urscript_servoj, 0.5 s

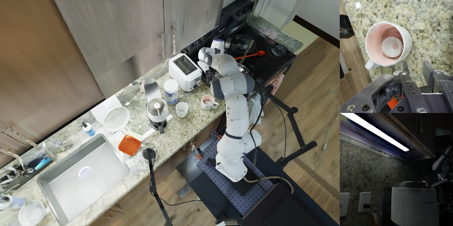R joints -18 34 -18 -94 17 104 68, 496 -294 170, -25 32 -91, 88 -32 -35, 27. Camera -83 552 1556, 37 -29 -89, -63 -77 -1
servoj([-0.3204, 0.5972, -0.3219, -1.6407, 0.2897, 1.8109, 1.1906])
rq_move(178)

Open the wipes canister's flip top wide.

servoj([-0.2679, 0.4148, -0.2664, -1.9855, 0.5358, 2.1368, 1.2605])
rq_move(179)
